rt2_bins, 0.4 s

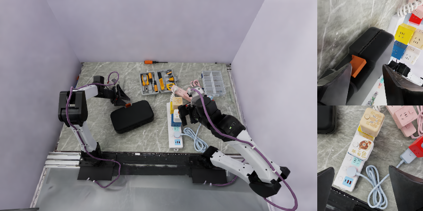R 183 -175 263, 72 37 -59, 46 -89 1, 88. L 355 176 74, 23 -80 -56, 18 -53 83, 49. Camera -192 -40 976, 50 1 -87, 2 -100 0

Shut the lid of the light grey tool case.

0 128 128 128 128 128 128 0 146 125 146 164 106 141 154
